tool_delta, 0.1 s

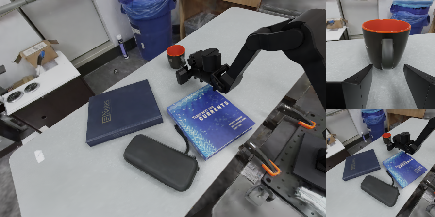R 45 468 585, -49 26 83, 86 0 51, 42. Camera 516, -11 80 59, 99 14 0

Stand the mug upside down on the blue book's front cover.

R500500506500500500505
